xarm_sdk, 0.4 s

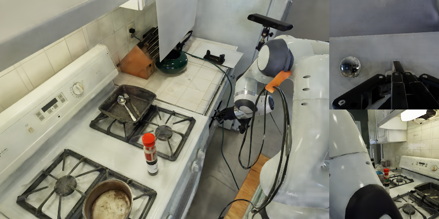R 421 -430 -124, 69 4 -73, -7 100 0, 0. Camera 151 396 783, 43 -56 -71, -79 -61 0
arm.set_servo_cartesian([421.2, -429.7, -123.6, -179.6, 43.4, -175.8])
arm.set_gripper_position(0)

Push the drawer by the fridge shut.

arm.set_servo_cartesian([455.5, -424.0, -130.4, -180.3, 42.0, -177.2])
